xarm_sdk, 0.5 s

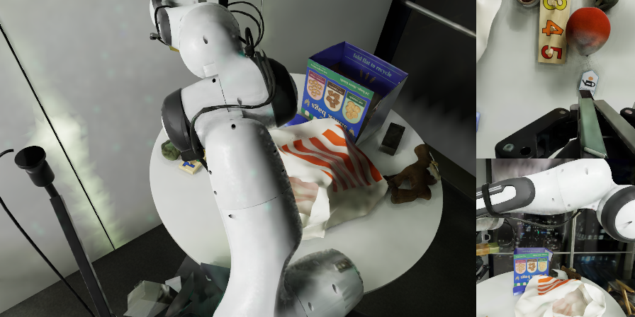R 566 463 185, -1 -1 -100, 0 100 -1, 0. Camera -213 -4 868, 60 28 -75, 44 -90 2
arm.set_servo_cartesian([565.9, 462.9, 185.3, -179.5, -0.8, -179.9])
arm.set_gripper_position(0)

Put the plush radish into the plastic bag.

arm.set_servo_cartesian([533.6, 479.7, 165.0, -180.1, -0.2, -189.9])
arm.set_gripper_position(415)
